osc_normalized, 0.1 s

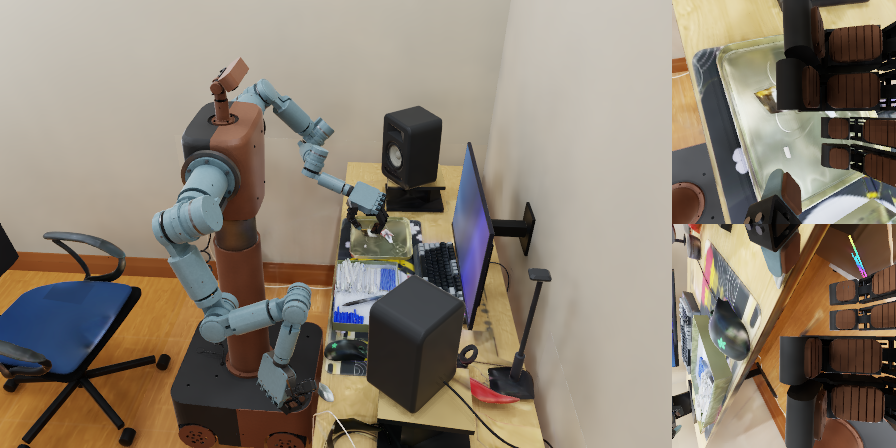R 307 -506 -4, 72 59 -37, 54 -13 83, 47, tips -74 -71 110, -82 -128 117, -59 -140 115, -14 -82 62, 5 -92 53. L 426 158 80, -21 11 -97, 97 16 -20, 35, tips -73 78 105, -75 122 111, -52 133 110, -12 82 60, 8 92 54. Camera 495 -1561 1272, -9 82 -56, 99 10 0

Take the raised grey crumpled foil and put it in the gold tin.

[0.035, -0.001, -0.003, 0.000, 0.000, 0.000, 0.30, 0.000, 0.000, 0.000, 0.000, 0.000, 0.000, 0.000, 0.000, 0.000, 0.000, 0.000, 0.000, 0.000, 0.000, 0.000, 0.000, 0.000, 0.000, 0.000, 0.000, 0.000, 0.49, 0.000, 0.000, 0.000, 0.000, 0.000, 0.000, 0.000, 0.000, 0.000, 0.000, 0.000, 0.000, 0.000, 0.000, 0.000]
